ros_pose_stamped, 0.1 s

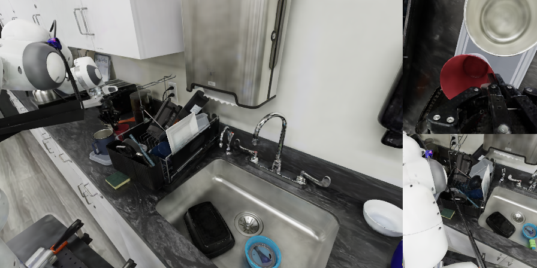R 597 400 258, 3 -24 -97, -30 92 -24, 5. Camera 71 -458 740, 73 46 -51, 52 -85 -3
pose: {position: {x: 0.5970, y: 0.3999, z: 0.2581}, orientation: {x: 0.154, y: -0.980, z: 0.123, w: 0.004}}
gripper: {position: 0.0045}

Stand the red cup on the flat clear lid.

pose: {position: {x: 0.6076, y: 0.4156, z: 0.2498}, orientation: {x: 0.165, y: -0.981, z: 0.104, w: -0.017}}
gripper: {position: 0.0000}
